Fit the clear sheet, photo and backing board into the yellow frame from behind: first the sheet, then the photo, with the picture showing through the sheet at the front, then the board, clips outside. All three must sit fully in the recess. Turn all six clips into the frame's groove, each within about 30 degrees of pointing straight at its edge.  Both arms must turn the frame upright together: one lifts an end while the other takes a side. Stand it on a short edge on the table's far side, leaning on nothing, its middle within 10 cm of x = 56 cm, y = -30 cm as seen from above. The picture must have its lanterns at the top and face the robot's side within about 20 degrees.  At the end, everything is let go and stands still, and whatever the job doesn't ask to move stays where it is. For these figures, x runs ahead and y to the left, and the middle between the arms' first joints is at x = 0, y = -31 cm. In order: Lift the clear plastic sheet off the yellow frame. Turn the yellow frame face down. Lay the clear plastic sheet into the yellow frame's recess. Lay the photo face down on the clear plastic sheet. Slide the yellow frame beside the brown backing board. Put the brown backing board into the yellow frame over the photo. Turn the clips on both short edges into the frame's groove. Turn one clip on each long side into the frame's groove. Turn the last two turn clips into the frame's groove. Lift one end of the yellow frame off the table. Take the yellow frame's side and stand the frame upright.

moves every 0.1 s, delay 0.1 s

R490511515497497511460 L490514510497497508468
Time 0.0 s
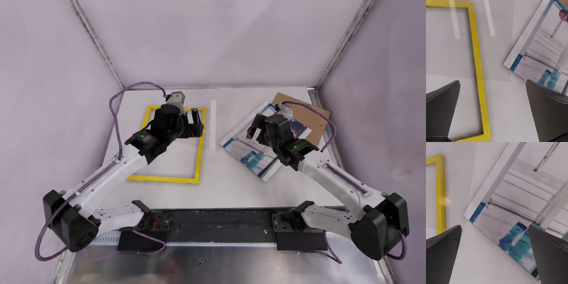C560 R545670363492555583593534487087 L475656364530551581595473481087

R480522529495494522460 L480528521494493516468
R471531543493491532471 L476535526492492520478
R464531548493489539500 L472530527494491521500
R456521550496487543500 L475515522498493517500
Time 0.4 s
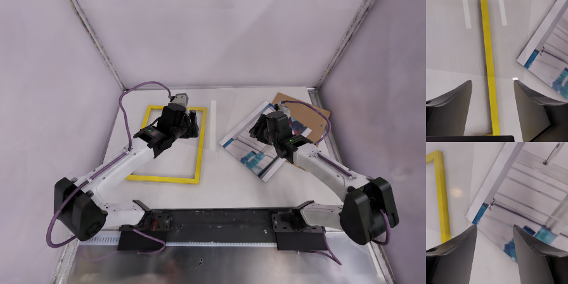C560 R543681370482561577587546483047 L472666368521561576598484487056

R452511551499487546500 L479503518501494514500
R451505551501487546500 L484497515502496510500
R451499553503488545500 L487496513502496508500
R453492551507489539500 L490495509502497506500
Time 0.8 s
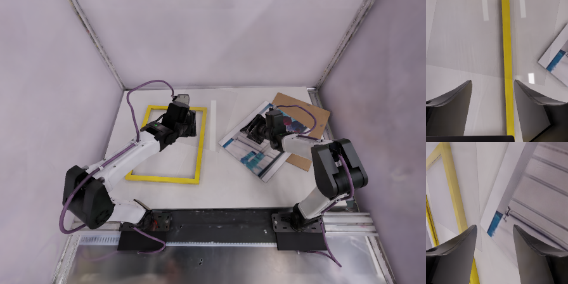C560 R534699382456560566566572478047 L468671372510566575599495491056

R456489547509491533500 L492493508502498505500
R463488535511493523500 L493492507503498504500
R469490527511495516500 L494491506503498503500
R475488520511497510500 L494492506503498503500
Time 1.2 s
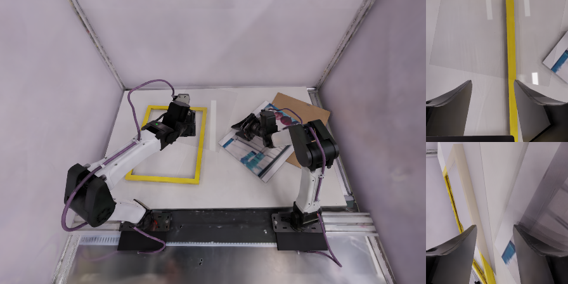C560 R524707392439548563545587478047 L467672373508566574600497491056

R478487516510497507500 L494492506503498503500
R483485512508497505500 L495493506503498502500
R488485510507498504500 L496495504
R492485509506498503500 L498498502
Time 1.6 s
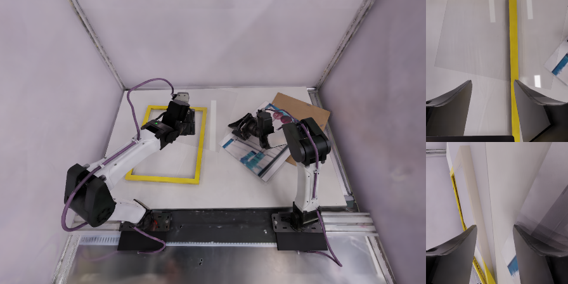C560 R520708395436542564541589482047 L466670374506565576600499493056

R492486509506498503500
R492487508506498503500
R492487508506498503500
R493488507505498502500
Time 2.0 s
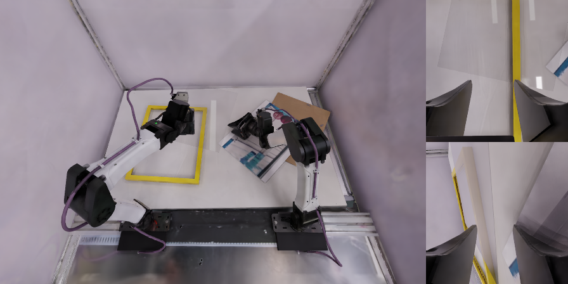C560 R520707396436541565540590483047 L466670374505564576600500494056

R494490504504498502500
R496494501
R498498499
hold
